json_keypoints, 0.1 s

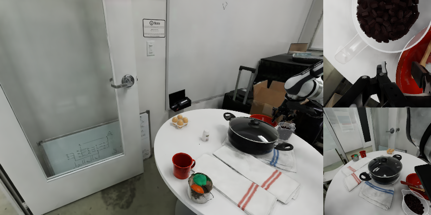R 597 -384 58, 14 16 -98, 76 61 21, 38. Camera 333 715 603, 72 -52 -46, -58 -82 0
{"arm": {"points": [579.5, -403.1, 175.2, 574.3, -402.2, 51.8, 619.0, -366.6, 64.0]}}

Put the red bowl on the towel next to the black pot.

{"arm": {"points": [585.7, -407.7, 166.5, 583.6, -409.7, 43.1, 627.4, -373.6, 55.4]}}
